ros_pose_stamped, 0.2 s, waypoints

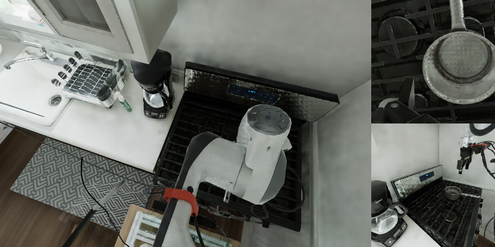R 399 -154 320, 0 -20 -98, 23 95 -19, 88. Camera 248 16 902, 38 12 -92, 29 -96 -1
pose: {position: {x: 0.3991, y: -0.1543, z: 0.3203}, orientation: {x: 0.117, y: 0.988, z: -0.099, w: 0.014}}
gripper: {position: 0.0880}

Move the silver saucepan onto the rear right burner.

pose: {position: {x: 0.4321, y: -0.1333, z: 0.2895}, orientation: {x: 0.126, y: 0.987, z: -0.099, w: 0.006}}
